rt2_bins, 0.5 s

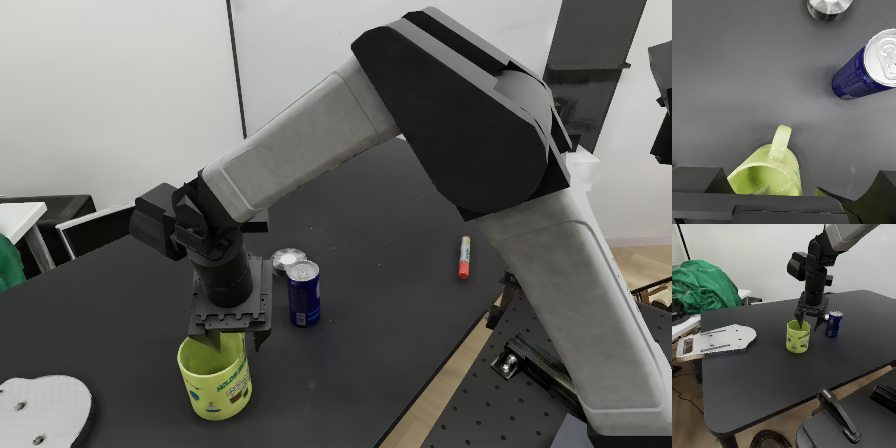R 426 111 92, 30 -24 -92, -68 -73 -3, 48. Camera 72 304 540, 56 -62 -55, -74 -67 0

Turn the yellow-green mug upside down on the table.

0 127 130 127 128 129 129 155
